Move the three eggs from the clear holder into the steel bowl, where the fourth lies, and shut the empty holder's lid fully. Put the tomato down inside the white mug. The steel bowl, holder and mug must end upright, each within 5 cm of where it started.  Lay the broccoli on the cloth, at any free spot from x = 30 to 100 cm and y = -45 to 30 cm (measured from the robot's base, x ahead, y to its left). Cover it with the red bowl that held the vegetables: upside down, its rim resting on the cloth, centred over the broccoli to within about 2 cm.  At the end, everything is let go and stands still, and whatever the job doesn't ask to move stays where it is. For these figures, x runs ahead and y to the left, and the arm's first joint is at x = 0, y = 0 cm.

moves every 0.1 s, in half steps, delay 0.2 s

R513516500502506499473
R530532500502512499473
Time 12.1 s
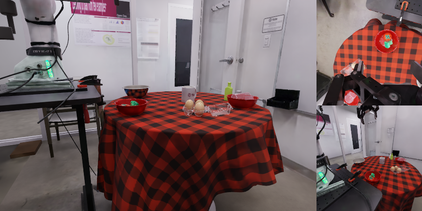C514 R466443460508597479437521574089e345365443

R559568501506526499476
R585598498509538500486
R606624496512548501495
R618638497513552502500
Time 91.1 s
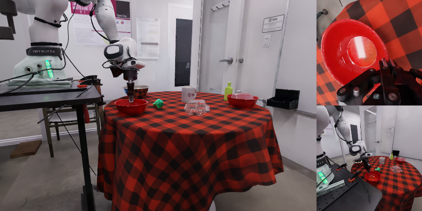C514 R469556477505593463487538592007e407403526

R498446501
R497402504
R490362507503506501493
R490336514523510506493
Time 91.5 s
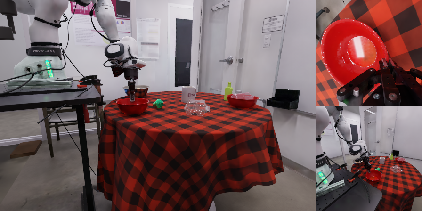C514 R472553476507592462485539591007e406402525

R485328524544514511493
R490340528564518514493
R497354529577516518493
R507374539587514520493
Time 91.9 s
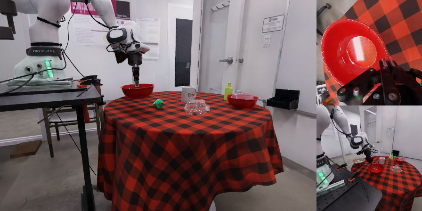C514 R479533477509594467489534593007e398389519

R517390550591510518493e531368240
R532408558593510514493e535412281
R549416560591508509493
R562432562589508506493
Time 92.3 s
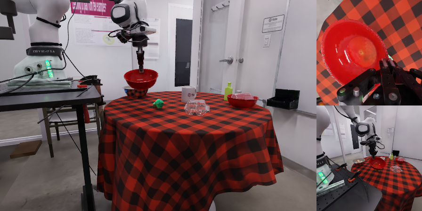C514 R484515478502600500496500600007e401369494

R567448560582508502493
R564470554577508500493
R561488547572506501493
R549502538568506501493
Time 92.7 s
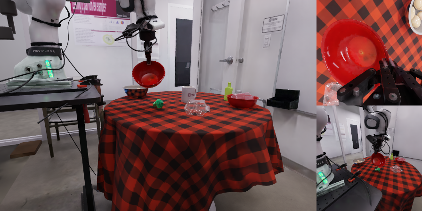C514 R495505484503590544502456590007e409366477

R540508529566504502493
R525510523557504502493
R515508519551502503493
R506504520539500502493
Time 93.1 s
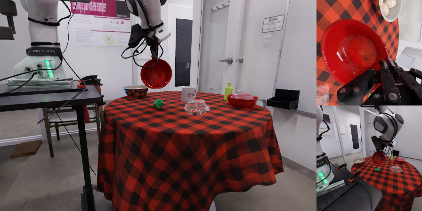C514 R503503488509568573504427568007e421372476

R499500521531500504493
R495496521518498504493
R492492520512496505493
R490490519507496505493
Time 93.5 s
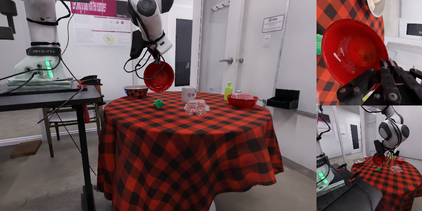C514 R506505488512553584504415553007e431379475

R488488520505496506493
R486490516505496506493
R486492512504498507493
R489496508503498505493
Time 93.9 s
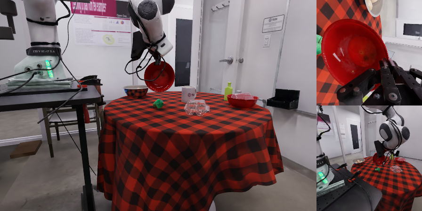C514 R506505489512550586504414550007e432380475

R489498506
R490500503
R491502500
R493502499
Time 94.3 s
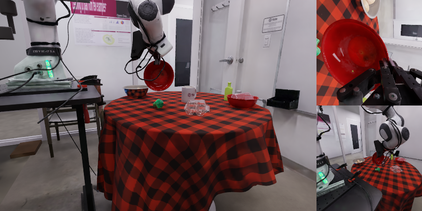C514 R506504491511549587504413549007e432380475

R496502500
hold
Re496494493
Re496494493
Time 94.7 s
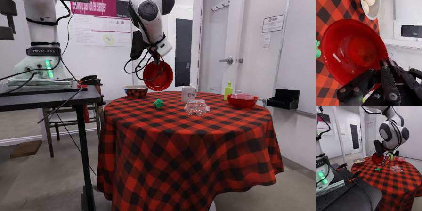C514 R505504491509549587505413549007e432380475

hold
hold
hold
R503498496
R503498496
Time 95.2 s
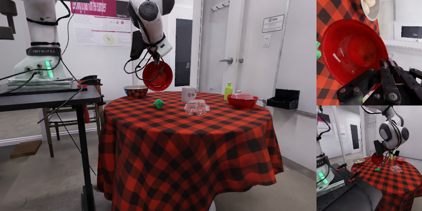C514 R505504491509549587505413549007e432380475

R502496499
R503494501
R501492502
R501494502
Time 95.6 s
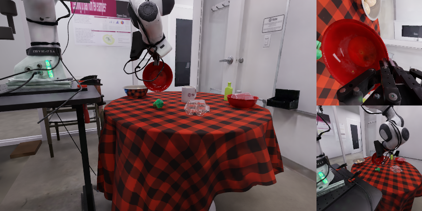C514 R505505490509549586506413549007e433380474

hold
hold
hold
R497502499
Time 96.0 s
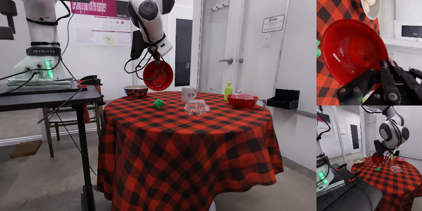C514 R505504491510549586505413549007e432379474

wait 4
R501504502511500499493
R504506503521500498493
R505516506543500496493
R511528503557500493493
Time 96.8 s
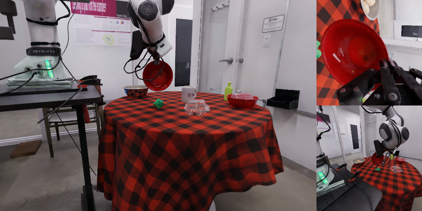C514 R504504491509548587506412548007e433380473

R517556498567502490493
R518580495573500489493
R518602495569500489493
R516614496564498489493
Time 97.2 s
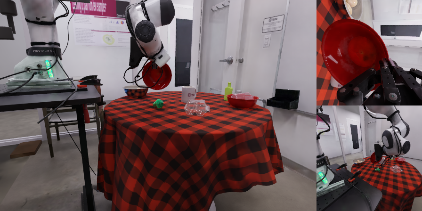C514 R504504492511524597504403523007e442389467

R515618499545498492493
R514614502530498493493
R513592502519496493493e534628473
R513570502511496492493e519596481
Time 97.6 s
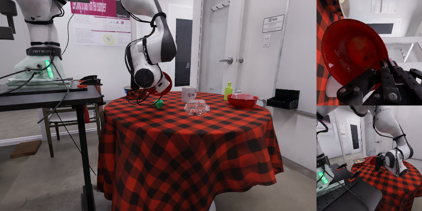C514 R504517491513496599502400496007e456412458

R511550499508498494493
R507542496506498495493
R500534496504500495493
R498530496505500497493
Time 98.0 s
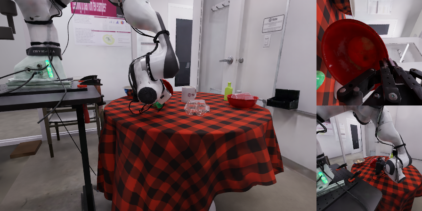C514 R506526492512492599501400492007e459424455

R495516496504500498514
R495506494501500497500
R493510483496500497505
R493514474493500499500
